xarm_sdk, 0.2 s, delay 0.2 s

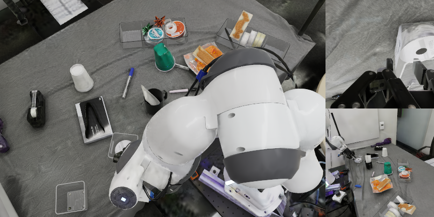R 321 259 75, 47 -36 -81, 74 66 13, 33. Camera 14 371 1055, 35 -29 -89, -65 -76 -1
arm.set_servo_cartesian([321.4, 258.7, 74.7, 170.8, 35.2, 126.5])
arm.set_gripper_position(339)

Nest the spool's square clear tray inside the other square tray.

arm.set_servo_cartesian([320.2, 257.9, 76.8, 170.7, 35.0, 126.4])
arm.set_gripper_position(3)
